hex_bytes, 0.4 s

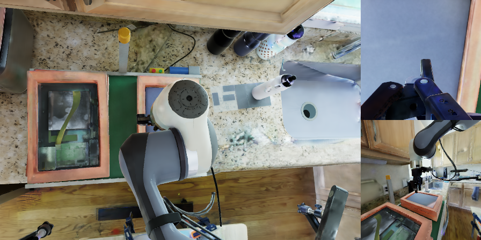R 110 717 91, 1 100 0, -100 1 -7, 46. Camera 934, 24 96 13, 97 -24 0

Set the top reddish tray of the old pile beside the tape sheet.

7FBA478027FF8007F8779
